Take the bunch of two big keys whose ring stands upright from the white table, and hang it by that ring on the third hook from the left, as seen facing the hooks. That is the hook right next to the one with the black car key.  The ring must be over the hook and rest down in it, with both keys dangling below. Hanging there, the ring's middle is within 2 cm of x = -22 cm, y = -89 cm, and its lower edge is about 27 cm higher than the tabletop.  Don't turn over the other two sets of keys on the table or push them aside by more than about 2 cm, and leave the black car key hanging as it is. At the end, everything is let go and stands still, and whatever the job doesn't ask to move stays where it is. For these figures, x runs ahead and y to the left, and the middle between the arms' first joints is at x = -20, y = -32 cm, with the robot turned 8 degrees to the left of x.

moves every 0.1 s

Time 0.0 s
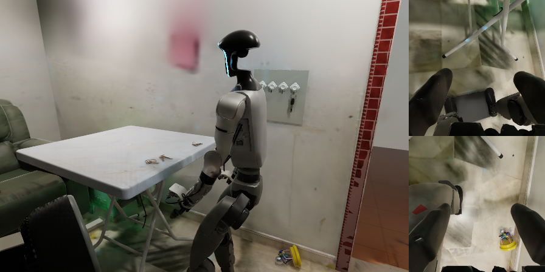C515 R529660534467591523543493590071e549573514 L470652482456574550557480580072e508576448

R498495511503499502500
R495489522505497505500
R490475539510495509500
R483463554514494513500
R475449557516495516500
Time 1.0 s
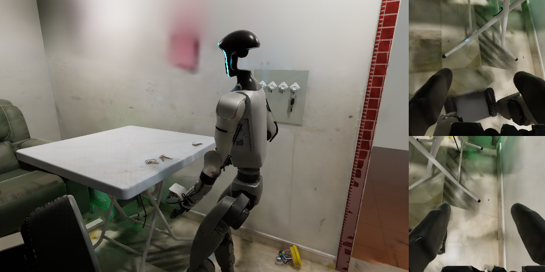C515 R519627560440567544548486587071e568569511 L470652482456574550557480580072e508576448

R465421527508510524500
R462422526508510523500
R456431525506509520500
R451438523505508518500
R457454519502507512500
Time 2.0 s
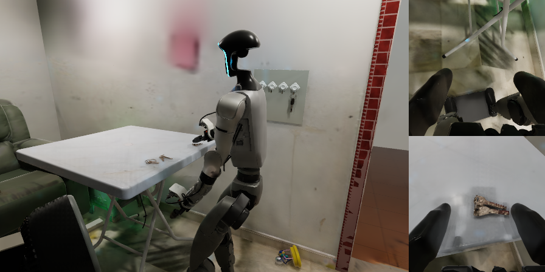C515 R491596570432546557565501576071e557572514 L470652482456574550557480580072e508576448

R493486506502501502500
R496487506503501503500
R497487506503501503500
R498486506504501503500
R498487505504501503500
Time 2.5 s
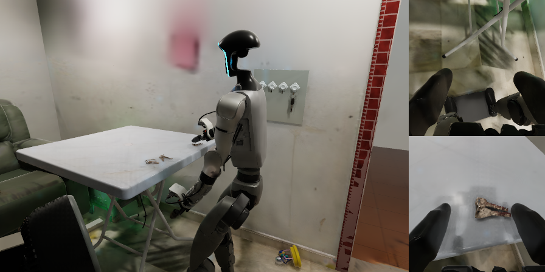C515 R490596570432546557565501576071e556572515 L470652482456574550557480580072e508576448

R498487505504501503500
R498489505503500503500
R499493503
R499496502
R499498500
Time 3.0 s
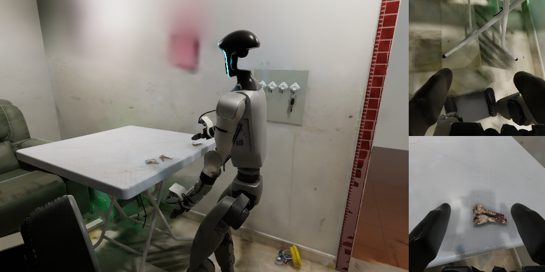C515 R490593572432543559566500575071e555572515 L470652482456574550557480580072e508576448

hold
hold
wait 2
R497508499500501499482
R494515499500502499482
R493521499500502499471
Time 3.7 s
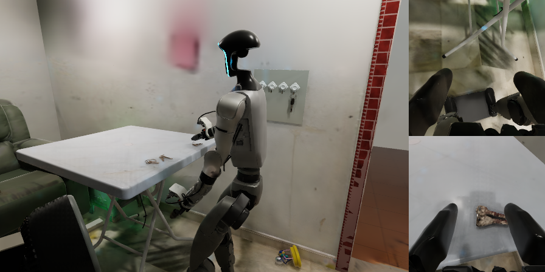C515 R488595571432542559566501575050e554573515 L470652482456574550557480580072e508576448

R494523500500502498480
R496519501500501499470
R496516501500500499480
R498512501500500499489
R498510500
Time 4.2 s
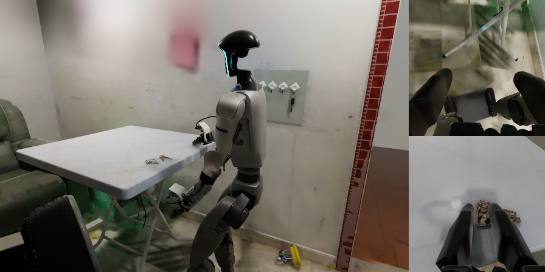C515 R486601573433543561568501574016e551573515 L470652482456574550557480580072e508576448

R498508500
R498507500
R499505499
R500504499
R500503499
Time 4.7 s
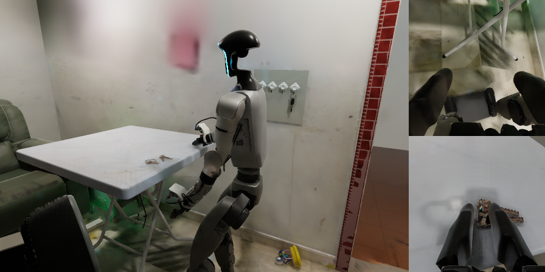C515 R486602573433543561568501574016e551573515 L470652482456574550557480580072e508576448

R500503499
R500502499
R500502499
hold
hold
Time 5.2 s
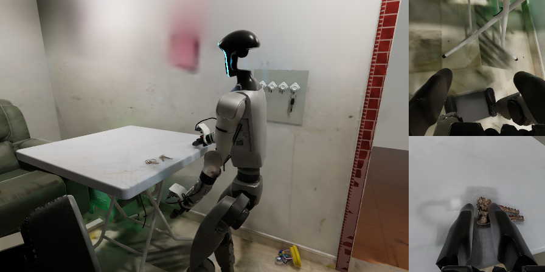C515 R486603573433543561567500574016e551573515 L470652482456574550557480580072e508576448

hold
hold
R499500499500500500484
R499500499500500500484
R500500500500500500495
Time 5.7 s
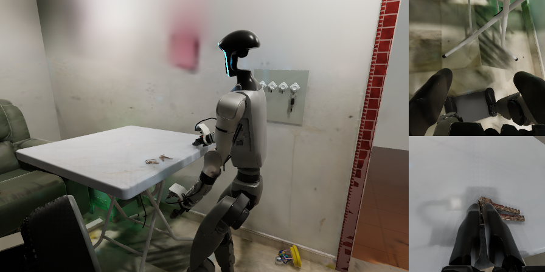C515 R486603572433543560567501574002e551573515 L470652482456574550557480580072e508576448

hold
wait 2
R500493501
R501486501
R502471503
R503461505
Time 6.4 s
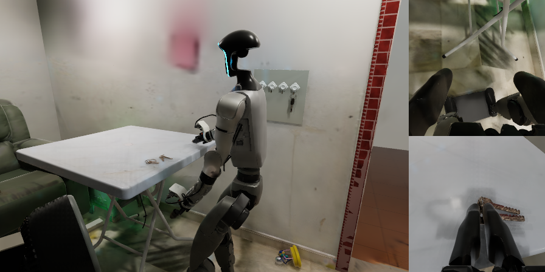C515 R486597573433543560567500575002e551573516 L470652482456574550557480580072e508576448

R503471504
R502486502
R501496501
R501497501
R500497501
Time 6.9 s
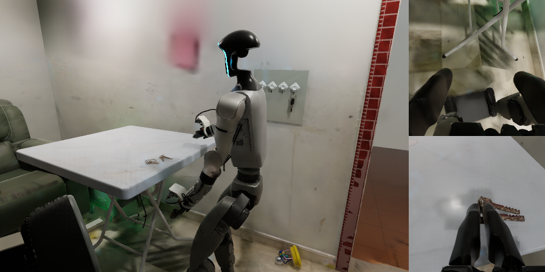C515 R486592573433544560567500574002e552573517 L470652482456574550557480580072e508576448

R500497501
R501499501
hold
hold
hold
R509496508497502503498
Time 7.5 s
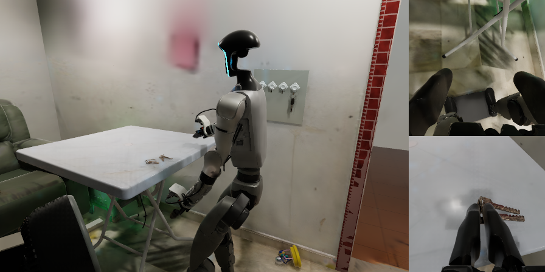C515 R487592574433543560567501574002e552572517 L470652482456574550557480580072e508576448

R517492515495504505498
R533486525491507510498
R543482531488508513498
R553476534487510516498
R557472533488511517498
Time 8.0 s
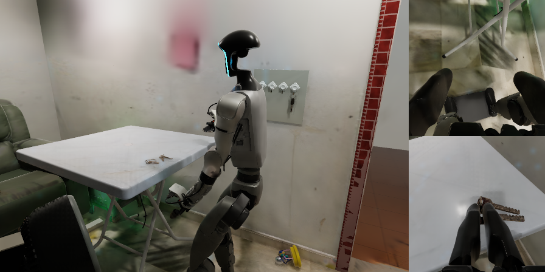C515 R503585585433541562574522564002e558571520 L470652482456574550557480580072e508576448

R561470528489512519498
R563468525490513519498
R566467520492513521498
R567466516493514521498
R568466511495514522498
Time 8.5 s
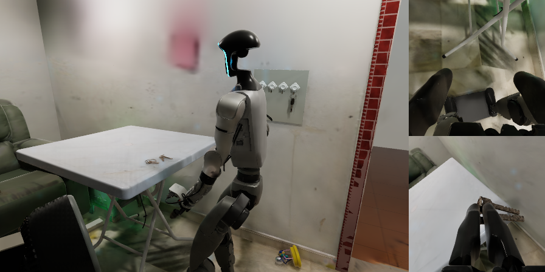C515 R527573594436532570574547547002e565568521 L470652482456574550557480580072e508576448

R568463508497514522498
R569463504499515522498
R568461501501515522498
R568460497503515521498
R569460495505515520498
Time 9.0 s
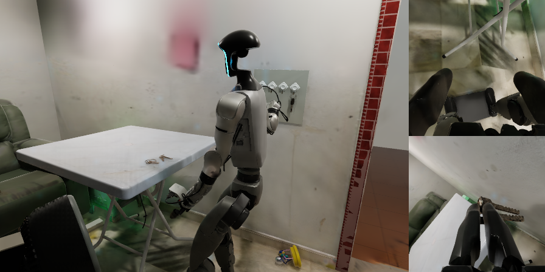C515 R558556595447511584563571531002e573564519 L470652482456574550557480580072e508576448

R569459492506515520498
R569459491507515520498
R569459490509516520498
R569460489510517519498
R561464489509515517498
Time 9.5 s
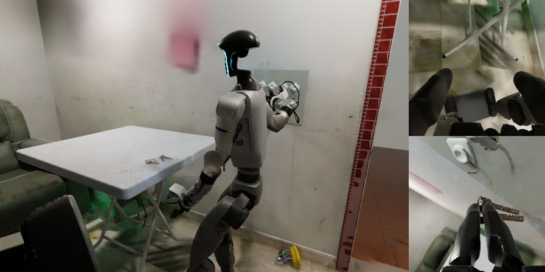C515 R586540592468489594548584526002e579560517 L470652482456574550557480580072e508576448

R553468489509513514498
R540476491507510511498
R532481492505508508498
R523485494504506505498e502495506
R518488495503504504498e502495506
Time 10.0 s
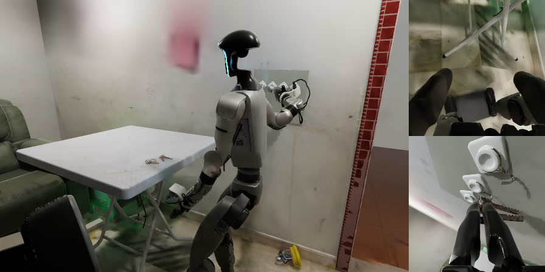C515 R599531589482476596539588529002e582557517 L470652482456574550557480580072e508576448

R515491496502504502498
R514495496500503502498
R509495497
R506496498
R503496498
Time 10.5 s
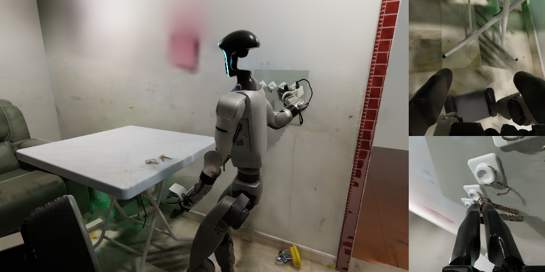C515 R603531589486475596537589528002e581557519 L470652482456574550557480580072e508576448

R502496498
R502496498
R502496498
R502497499
R500498499
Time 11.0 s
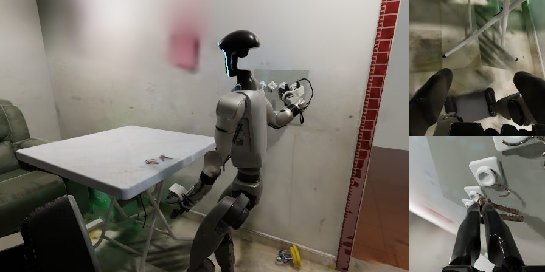C515 R604530588486475596537588528002e582556518 L470652482456574550557480580072e508576448

hold
hold
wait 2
R501500501
R502501502
R503501502
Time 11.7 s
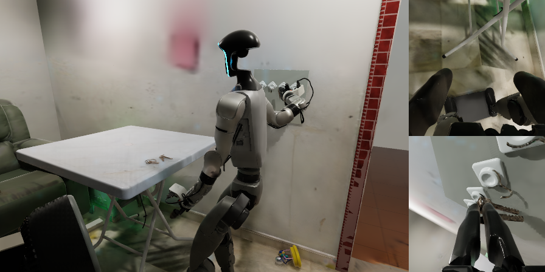C515 R604529588486474596537588529002e583556518 L470652482456574550557480580072e508576448

R503504504
R503504504
R503504504
R503504504
R502503503
